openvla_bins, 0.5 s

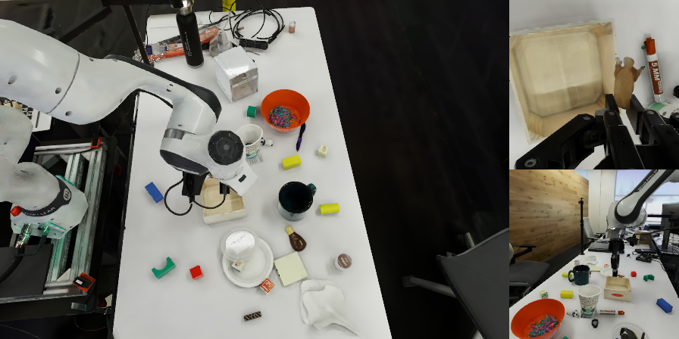R -92 16 967, -11 18 98, -5 -98 17, 16. Camera 999, -1 -45 -89

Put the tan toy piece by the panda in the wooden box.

127 152 161 136 135 142 1
